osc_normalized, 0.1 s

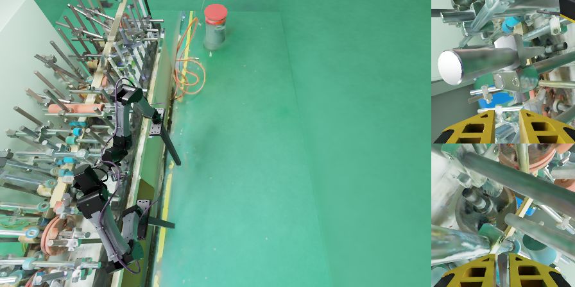R 221 80 978, 72 46 -52, 24 54 81, 6. L 167 178 1199, 77 -35 -54, -49 22 -84, 15. Camera -406 389 2034, 1 -42 -91, -100 -2 0

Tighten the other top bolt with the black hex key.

[0.007, 0.008, 0.001, 0.003, 0.000, -0.030, 1.00, 0.000, 0.000, 0.000, 0.000, 0.000, 0.000, 0.70]
